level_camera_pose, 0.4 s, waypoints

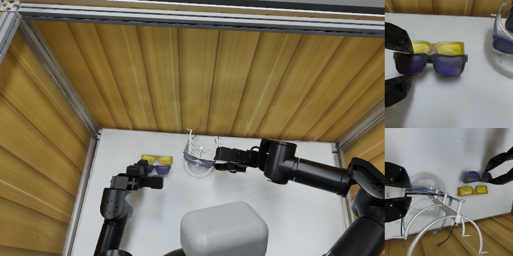R 112 1123 409, -49 83 27, 13 -23 96, 14. L -185 1224 409, 17 85 49, -4 51 -86, 38. Camera 1270, 1 89 45, 100 -1 0
R528781352451583527513477596014 L454806352517585549496551414038

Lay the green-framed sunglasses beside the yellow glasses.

R526784353451583527513477596015 L454809353516586549497550413027
